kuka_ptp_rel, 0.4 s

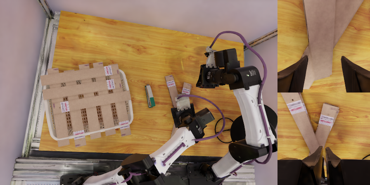R joints 11 126 128 -79 3 10, 433 -224 159, 23 -1 -97, 1 -100 1, 4. L joints -61 143 126 -52 -10 -74, 273 -189 39, 31 -24 -92, 22 -92 31, 56. Camera 302 198 827, 13 -19 -97, -2 -98 19

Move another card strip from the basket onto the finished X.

R: GRIP(4.3)
L: PTP_REL {A1 3.20, A2 -4.49, A3 -0.24, A4 -5.20, A5 4.51, A6 10.35}
L: GRIP(57.1)
